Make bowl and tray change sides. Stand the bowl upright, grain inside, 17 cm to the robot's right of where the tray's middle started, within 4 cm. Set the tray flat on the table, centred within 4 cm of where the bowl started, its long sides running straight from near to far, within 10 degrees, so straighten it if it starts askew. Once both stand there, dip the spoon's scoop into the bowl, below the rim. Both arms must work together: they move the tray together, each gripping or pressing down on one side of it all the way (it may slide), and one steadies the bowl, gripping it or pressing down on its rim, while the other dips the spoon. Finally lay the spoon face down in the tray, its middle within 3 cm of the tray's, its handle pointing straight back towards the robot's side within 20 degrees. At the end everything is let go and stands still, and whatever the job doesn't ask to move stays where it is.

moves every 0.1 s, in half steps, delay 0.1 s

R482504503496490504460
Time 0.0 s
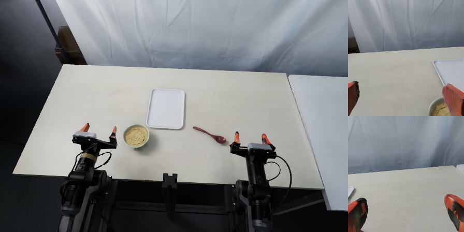C557 R581681342511512599599503489100 L432684353511518598599509488100

R464508506491480511460
R435518510477466518460
R413522514465456522460
R393522515453452521473
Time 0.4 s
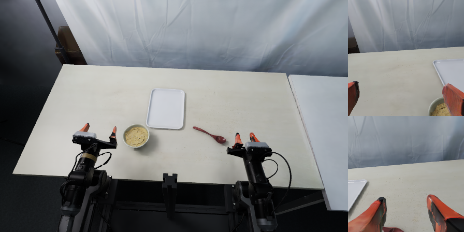C557 R572684343493523597599510504036 L432684353511518598599509488100

R383524516445452518490
R371528517437456512500
R361530517432462508500
R353532520434472502500
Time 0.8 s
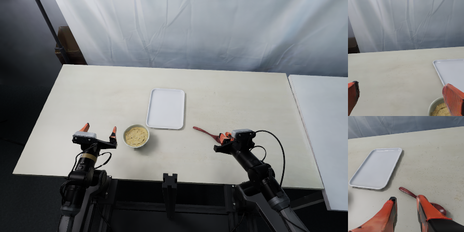C557 R551688345464553577593526525026 L432684353511518598599509488100

R351534522440478496500
R351534524447486493500
R349536522453492493500
R347536520460500495500
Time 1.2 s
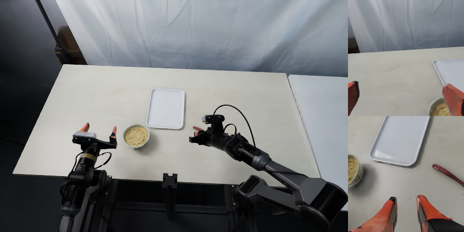C557 R526695349460576551592531525026 L432684353511518598599509488100

R349536522464506496500
R349532524472512498500
R349534524476514500500
R359532521480518501500
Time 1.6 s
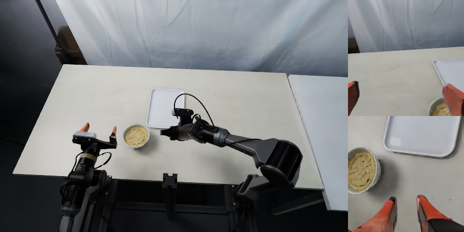C557 R499701353463585538593535513026 L432684353511518598599509488100

R367530521484518503500
R397524517490516503500
R423518513494512502500
R460510509496506500500
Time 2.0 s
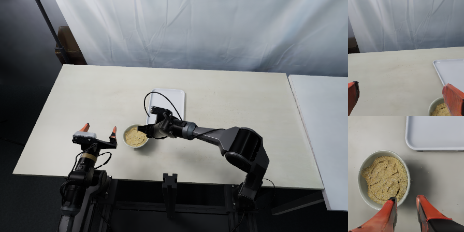C557 R479706356464587534592538502026 L432684353511518598599509488100

R484504505
hold
hold
hold
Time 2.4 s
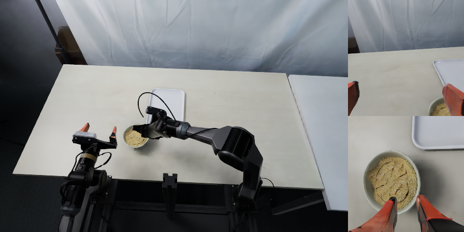C557 R477707356464587534592538501026 L432684353511518598599509488100

hold
hold
hold
hold
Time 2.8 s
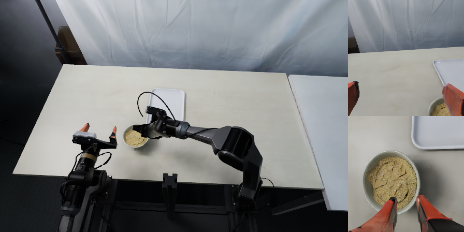C557 R477707356465587534593537501026 L432684353511518598599509488100

R501518512
R500534526
R498562534
R494578536
R492568525
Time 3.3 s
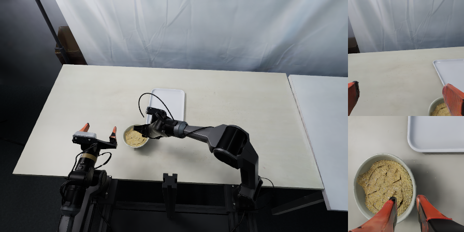C557 R477715360466588533593536501026 L432684353511518598599509488100

R491554513
R488538507
R488528505
R492518503
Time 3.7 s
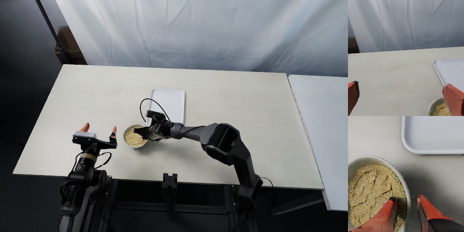C557 R476723362466588533593536500026 L432684353511518598599509488100

R494508500
R494500500
R496500498
R496500498
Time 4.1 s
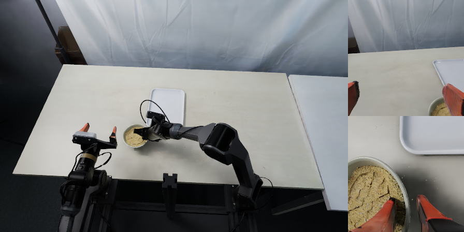C557 R476724362466588534593537500026 L432684353511518598599509488100

hold
R500500500502500500474
R500500498502500500474
R500502498500500500488
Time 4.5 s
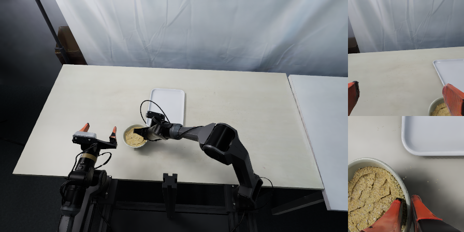C557 R475724362464587535593538501006 L432684353511518598599509488100

R502502498500500498495
R504502500500500498495
R502502500500500498495
R504486500
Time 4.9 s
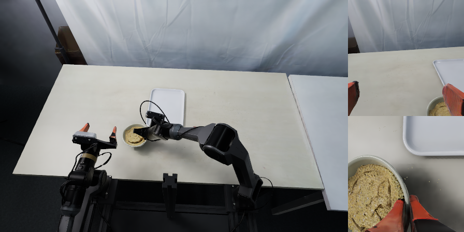C557 R475724362464587535593538501006 L432684353511518598599509488100

R504470500500500500495
R508450501500500502495
R510430503
R509424509501500508495
R507422518503502512495
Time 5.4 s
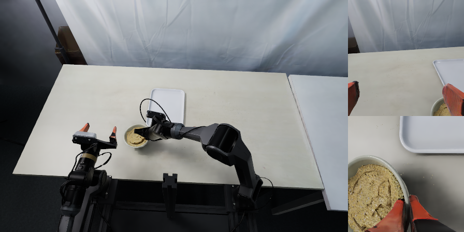C557 R478720360467589532594534502006 L432684353511518598599509488100

R499436520503502512495
R495452518503504510495
R491460515503502510495
R489462515505502510495
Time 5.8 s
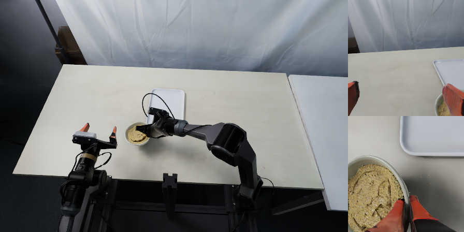C557 R479717361467589532594534501006 L432684353511518598599509488100

R487462515505502512495
R487460515505504512495
R489466513505504510495
R493476509505502508495
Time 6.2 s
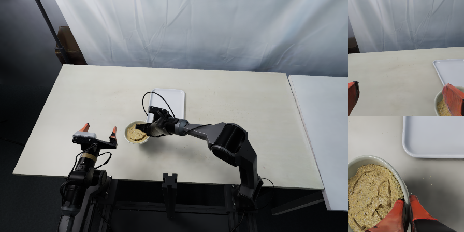C557 R478713362464587533593537501006 L432684353511518598599509488100

R496490504
R498498502
hold
hold
